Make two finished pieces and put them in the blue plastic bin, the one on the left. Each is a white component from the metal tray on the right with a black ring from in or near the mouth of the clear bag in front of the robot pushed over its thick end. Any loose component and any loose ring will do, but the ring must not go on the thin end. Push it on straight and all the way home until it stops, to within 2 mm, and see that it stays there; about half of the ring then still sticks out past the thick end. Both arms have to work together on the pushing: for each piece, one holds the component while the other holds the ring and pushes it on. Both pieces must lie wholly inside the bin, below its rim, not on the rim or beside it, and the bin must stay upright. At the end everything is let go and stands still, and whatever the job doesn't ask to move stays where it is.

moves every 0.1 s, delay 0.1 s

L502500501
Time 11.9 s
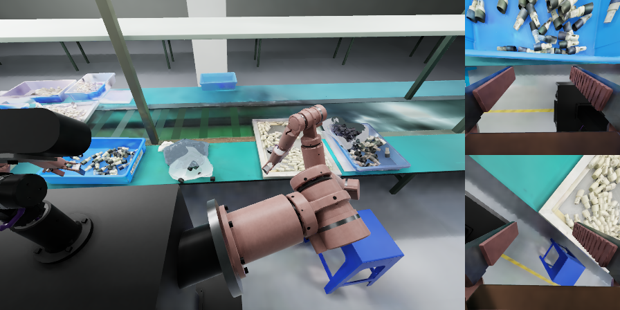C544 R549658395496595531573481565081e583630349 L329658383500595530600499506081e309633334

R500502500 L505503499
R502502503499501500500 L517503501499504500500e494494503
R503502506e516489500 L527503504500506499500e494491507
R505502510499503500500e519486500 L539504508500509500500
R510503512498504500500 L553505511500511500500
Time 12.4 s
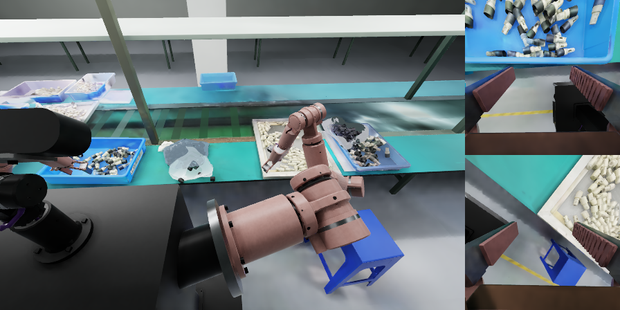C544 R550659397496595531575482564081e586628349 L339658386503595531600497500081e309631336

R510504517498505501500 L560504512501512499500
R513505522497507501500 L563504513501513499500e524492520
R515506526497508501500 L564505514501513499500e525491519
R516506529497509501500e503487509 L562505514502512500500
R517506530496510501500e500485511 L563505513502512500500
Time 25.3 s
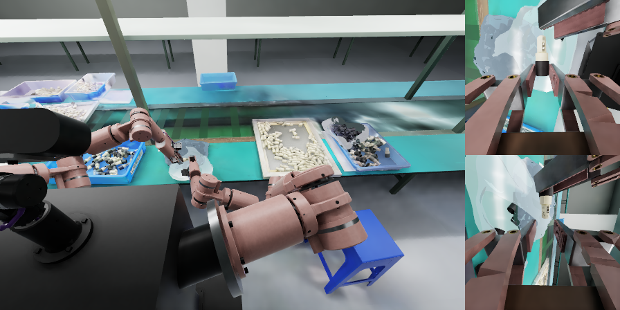C544 R457659408473536589493407535029e542644337 L440662409515595529522525406022e373603355

R537503503489503502500 L480500500499496499490
R546503508485505503500 L461500499497492498490
R554504509482506503500 L445500500497489498490
R556502511482507503491 L434501501496487498490
R557503512482508502491 L426501500495485497490
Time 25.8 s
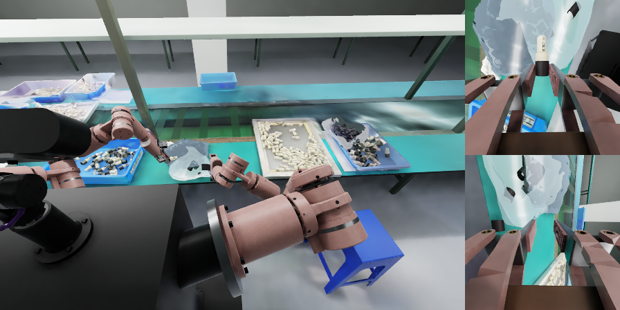C544 R481662409477559577501421561028e558640344 L421661409514595527536521409022e360611356

R557503511482508502494 L423500500496484497490
R558503511482508502500 L423500500496484498490
R558503512482509501500 L424500500496484498490
R558504511482510500500 L423500500496484498490
R558503511483511499500 L423500500496484498490
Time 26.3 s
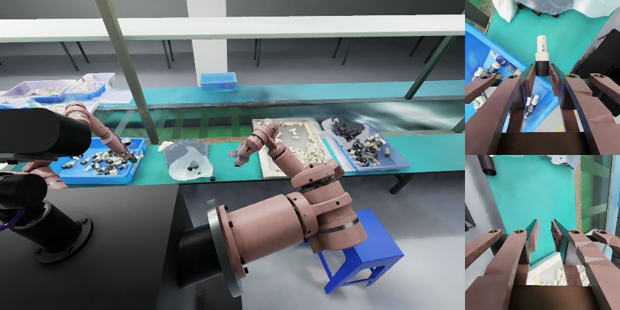C544 R511664414485583554515448584021e576628353 L379660409511597523562511422022e335619354

R557504510482511499500 L422499500497484498490
R557503510482511499500 L423499499497484499490
R557503510483511498500 L422499499496483499490
R556504509483511498500 L423499500497483499490
R556504509483512497500 L423499500497484499490
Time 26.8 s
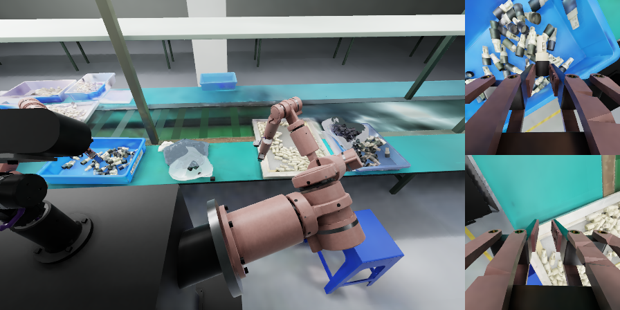C544 R543667420496597524532478592021e583617358 L337660408508598519583504445022e313620347

R552507508485511496500 L424499499497484499490
R546510507486510497500 L425499499497484499490
R534518505490507497500 L437513499497487499490
R521525504494505498500 L448525499498489500490
R511519502497503499500 L467539498499493500490
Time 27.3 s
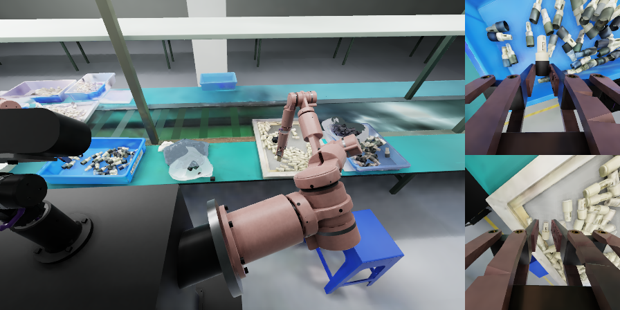C544 R567674424504600500547498588021e581607365 L299664408505599516595500469022e298616341

R503511499 L483547498499496500490
R501505500 L493541497
L499532497
L500520498
L500510498
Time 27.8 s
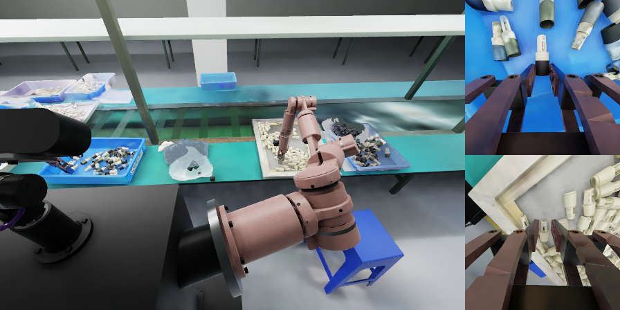C544 R569679424505600497549500587021e580608365 L292683407504599515597499475022e297622335

L500503500500500500514
L500500500500500500510
L500500501500500500507
hold
hold
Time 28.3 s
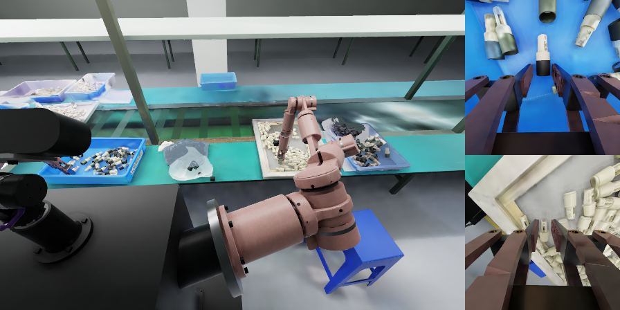C544 R569679424505600497549500587021e580608365 L292685407505599514597499475031e297622334

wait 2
L500494500
L500488500
L500469500
L500453500
L507450502501502500500
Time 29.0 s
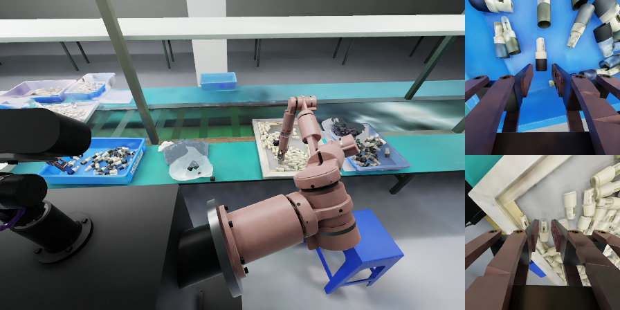C544 R569679424505600497549500587021e580608365 L292676406505599513597499474031e297620337

L515453501501504499500
L532472500502507498500
L548488498502510497500
L561497496502513495500
L568501495503515495500
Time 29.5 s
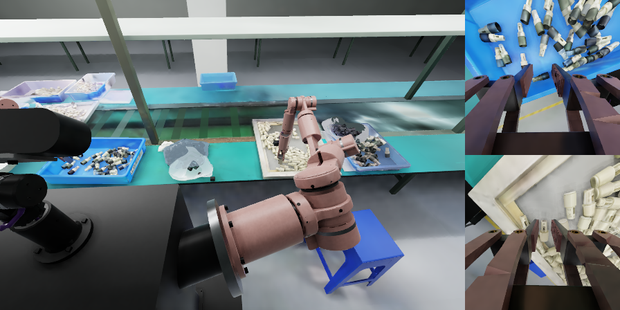C544 R569679424505600497549500587021e580608365 L309660406510598515593496462031e301616342

L571502494503516495500
L572502494503516495500
L572502494504515495500
L572501494504515495500e524510504
L573501494504516495500e524508504
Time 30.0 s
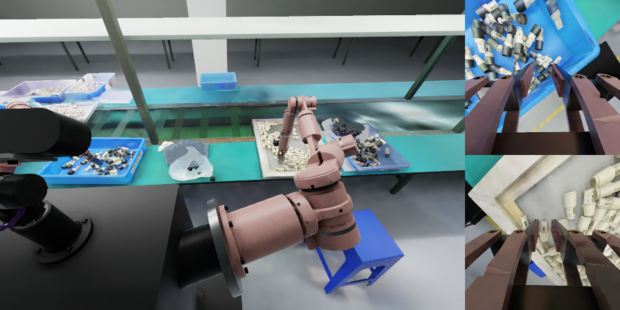C544 R569679424505600497549500587021e580608365 L344660404523596517579492439031e314624345

L571502494505515496500
L572501493506515495500
L572501493506515495500
L571501493506515496500
L571501493506515496500
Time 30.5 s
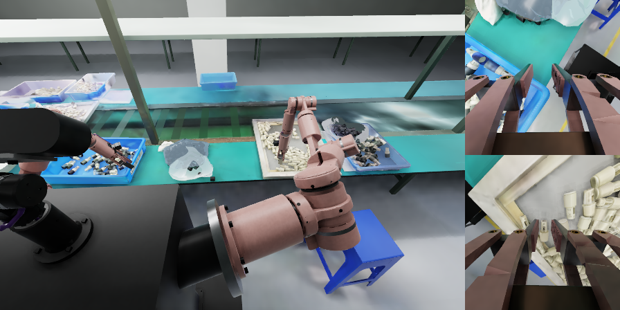C544 R569679424505600497549500587021e580608365 L384661401536591518557494418031e328628347

L571501493506514495500
L571501493507514495500
L572501493508514496500
L571501493508514496500
L571501493508514496500
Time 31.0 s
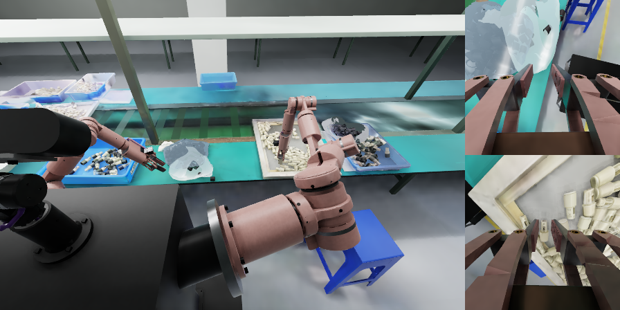C544 R569679424505600497549500587021e580608365 L427662398550585518530503405031e347629347

L570502493508513496500
L569504493508512496500
L565505494508511496500
L553515498506509497500
L542524501504506498500
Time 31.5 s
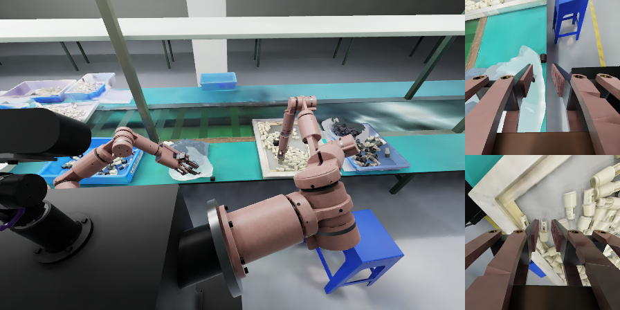C544 R569679424505600497549500587021e580608365 L464664395561577518508517402031e364626346

L528528503502503499500
L516528505
L508519503e502495504
L504509501e498495506
L501503502
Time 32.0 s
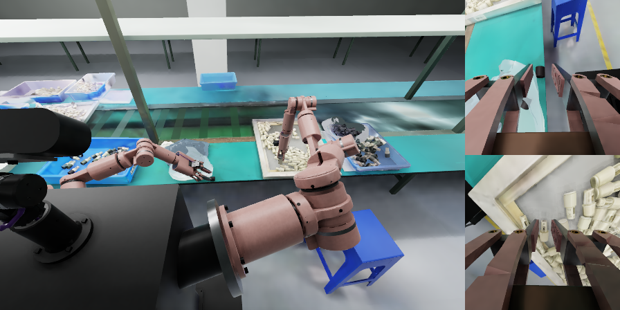C544 R569679424505600497549500587021e580608365 L476676397563576518504520402031e371624345

hold
hold
hold
R499502500 L501503502
R498505501499499500500 L501505503
R497508502 L502508503500499500500
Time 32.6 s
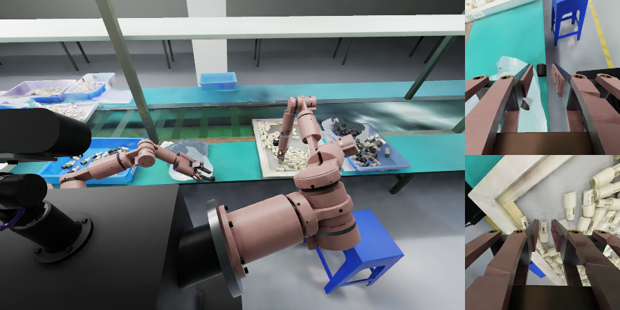C544 R569679424505600497548500588021e579608365 L476678398562576518504520402031e371623345

R496510502500499500500 L504511504
R498510500 L504511503
R500510499 L503511502
R500508500 L503508502e499495505
R500507500 L502506502e498494506
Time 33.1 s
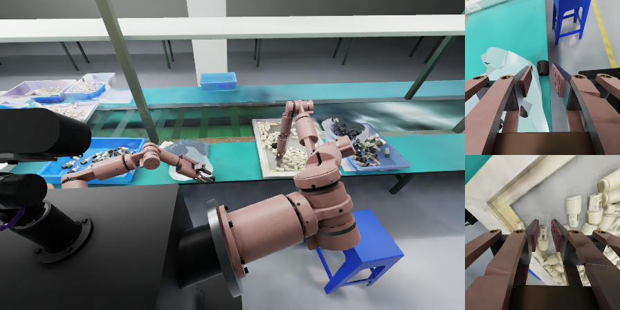C544 R567684425505600497547500588021e578610365 L478683400562576519504520402031e373622345

R501504499 L500505501
R501502499 L500503501
R502502499 L501501501500499500470
R503501498 L500500500500499500470
R504500498 L500500499500500500479
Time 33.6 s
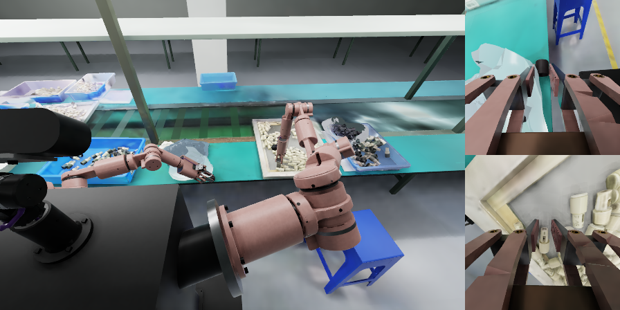C544 R568686424505600497547501588021e578611365 L479685401562576519505520402022e373620346

R504500498 L500500500500500500479e497496504
R502500499500500500479 L500500500500500500479e497496505
R501500500500500500479
R500500500500500500490
R500500500500500500490
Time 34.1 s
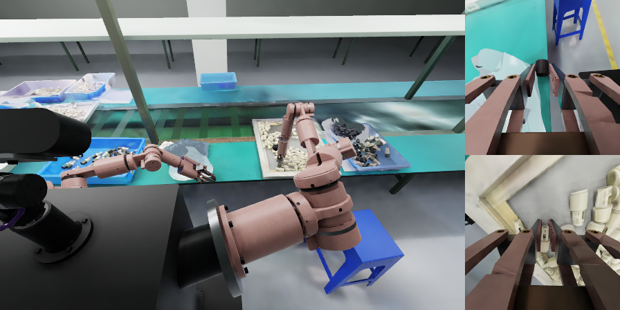C544 R569686424504600497547500588011e579611364 L479685400563576519505520402022e372620347

R500500499500500500490
hold
hold
hold
R500496500 L500496500
R500492500 L499492500
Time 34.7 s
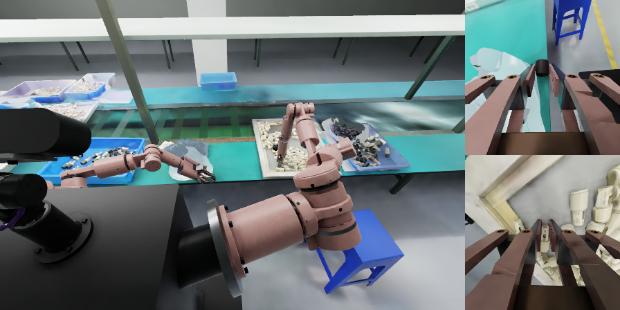C544 R569686424505600497547500588011e579611364 L479684400562576519505520402022e372620347

R499480500 L498480499
R498469501501501500490 L496468498
R492470501504507501490 L496469499
R486474499507512502490 L496474501501499500490
R475484498511519504490 L496483503
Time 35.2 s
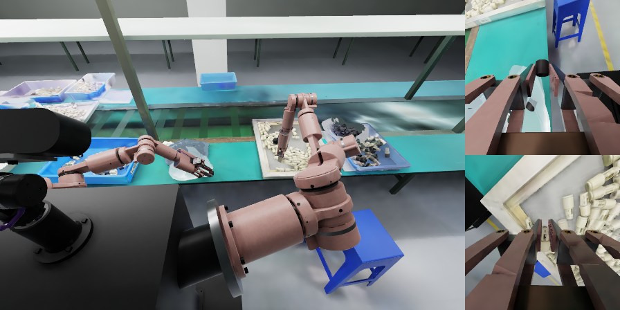C544 R566673424504600500554498584010e581609364 L478672399562576519505520402022e369618350

R466493497514526506490 L496492505501498500490
R461497494516529509490 L496495505501497500490
R457497494517531512490 L495496504501498500490
R456498494515531515490 L495495505501498500490
R455498494515531517490 L495495505501497501490
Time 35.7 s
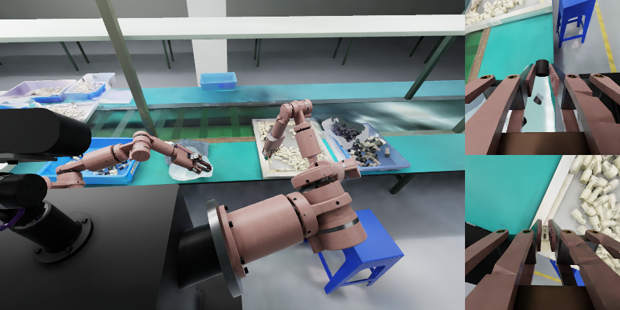C544 R546669422494596529591493540010e581624354 L475667402562575523510522403022e367617351

R454497493514530520490 L495495505
R454497493513529522490 L495495505501498500490
R454497493513528524490 L495495506501497500490
R454496493512526525490 L495496505500497500490
R454497492511525528490 L495495505501497500490
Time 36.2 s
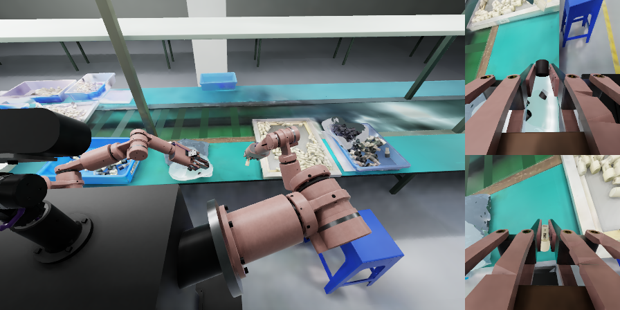C544 R524667420485581557596525490010e568644339 L473664404560575527514523404022e366617351

R454497492511524530490 L495495505
R454498490509522531490 L495495505500498500490
R454498490508519533490 L495495506501497500490e501503498
R456498490507516533490 L496495505501497500490e501504497
R459499491506515532490 L496496504
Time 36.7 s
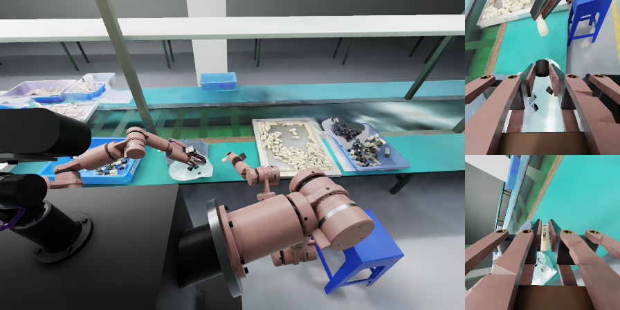C544 R497662417475550583547581465010e541655300 L469661408558575532519525405022e365618352

R468501493505511525490 L497496504501499500490
R476502494503506519490 L497498503
R487501496501503511490 L498499501500499500490
R495501498500501504490
R498500499
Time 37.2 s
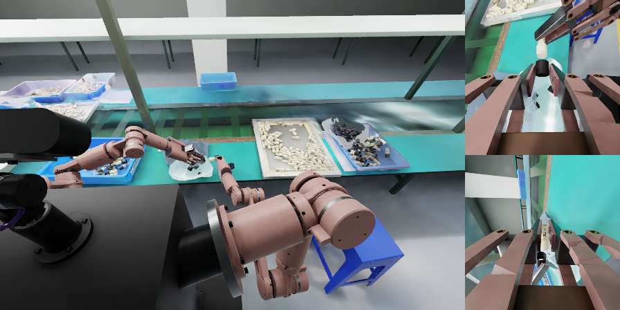C544 R484662415473535590509594466010e530650281 L468660409557575533521525406022e365618351

hold
hold
hold
L500502502
L501504503
L503502502
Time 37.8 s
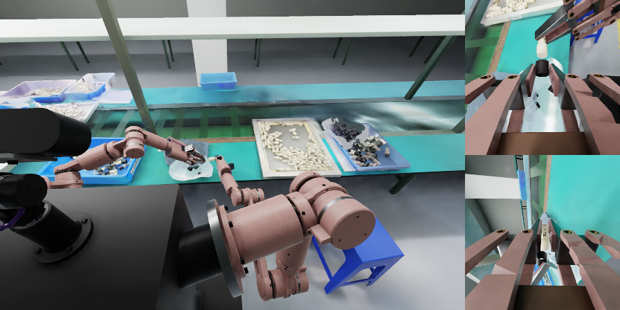C544 R484662415473535590509594466010e530650281 L468661410557575533522526406022e365618351

L505500501
L503500501
hold
hold
hold
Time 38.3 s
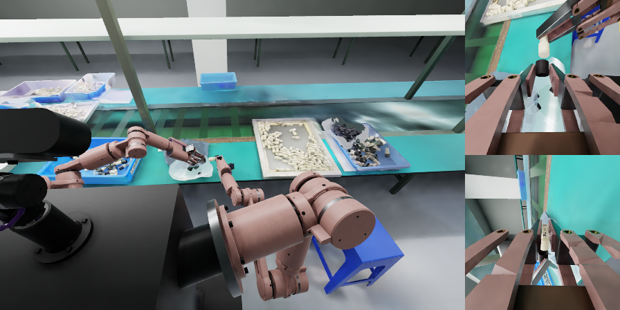C544 R484662415473535590509594466010e530650281 L468661411557575534522526406022e366617351

L500500497
L501499496
L503500498
L505500500
L503500501
hold
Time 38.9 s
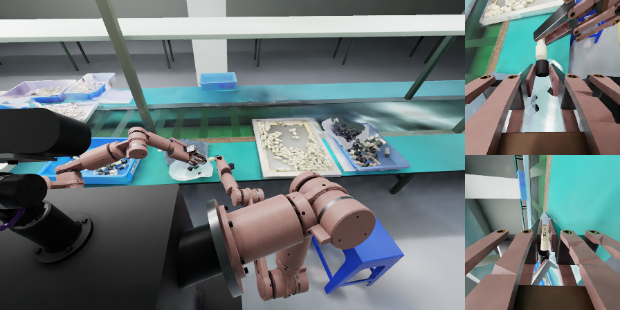C544 R484662415473535590509594466010e530650281 L469661410557575533522525406022e367617351

hold
hold
L503500500
L506500501
L509500502
L511500502
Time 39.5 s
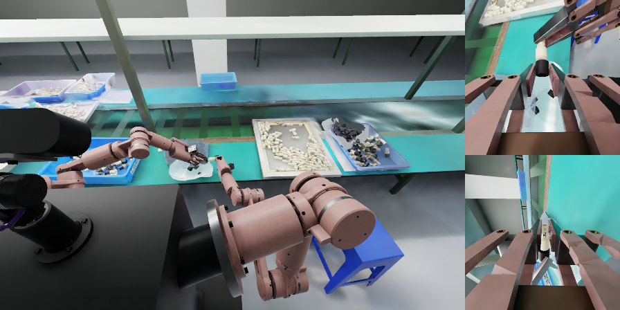C544 R484662415473535590509594466010e530650281 L471662410557575533522525406022e368616351

L511500502
L510500502
L509500502
L507499502
L504499501
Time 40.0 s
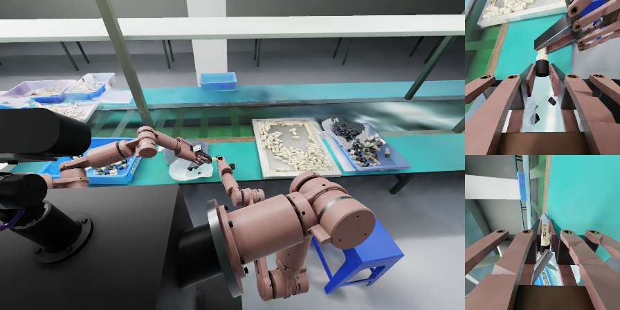C544 R485663415474535590509594466010e530650280 L476662412556576534522526406022e373613351

L502499500e498495504
L498499499e494498505
L494499499
L493500498
L492500498
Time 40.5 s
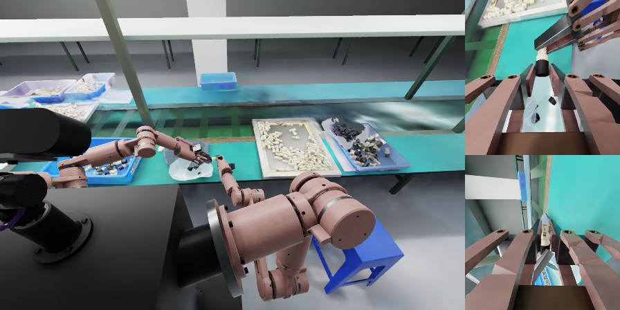C544 R485662415473534590509594467010e530650280 L475662412556575534522526406022e372612352

L495500499
L497500499
hold
hold
hold
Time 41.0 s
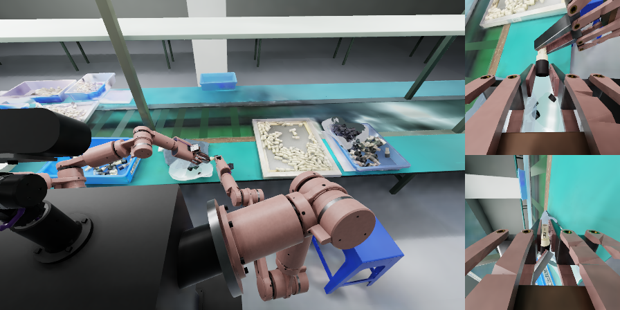C544 R483661414472534590507594467010e530650280 L473661411557575534522526406022e370613352

hold
R500500500500500500520
R500500500500500500520
R503499498500500500516
R505498496
R516494489
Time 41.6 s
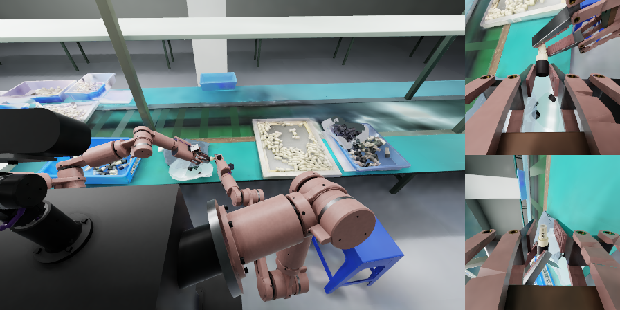C544 R484662414472535590508594466028e531650280 L473661411557575534522526406022e370614352

R527491483 L499500500
R530492481 L490500500499498500490
R530492480 L481500500497496500490
R522494486 L461500500495492501490
R510497493 L445500500493489501490
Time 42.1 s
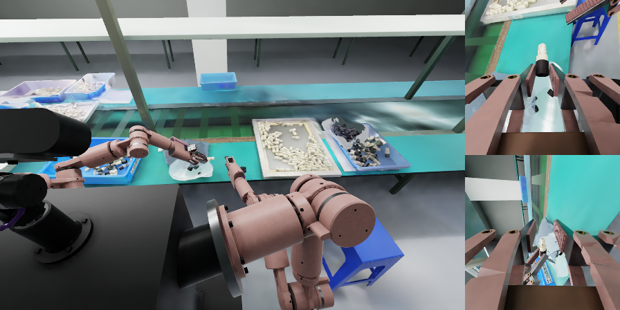C544 R497658406472534590508594466029e543651273 L470660410556576534524524406022e367615352

R504500497 L434500499492486501490
L426500499491484502490
Re494498496 L424500499491485502490
Re492498496 L424500500492484501490e463514493
L423500500493483501490e464514491
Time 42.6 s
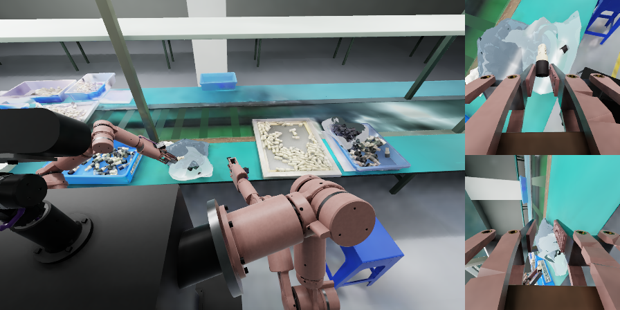C544 R500657404472535590508594466029e545650271 L429660409544583534551508415022e345623352

L424500498493483501490
L423500499493483502490
L422499499493483502490
L424499499494483501490
L423499499495482501490
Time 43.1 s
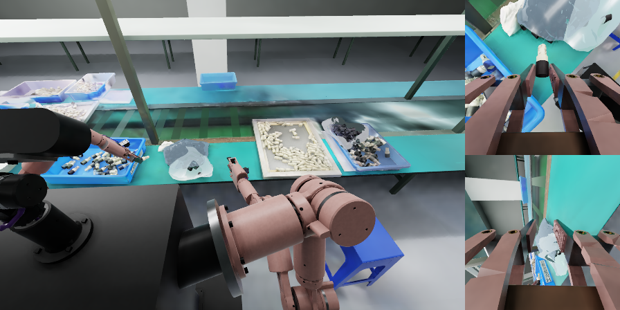C544 R500657404472534590508594466029e544650271 L387660408530589535576499435022e325627347

L422500499495482502490
Re493498497 L423499499496482502490
Re493498496 L422499499496481502490
L423499498496482502490
L423499498497482502490
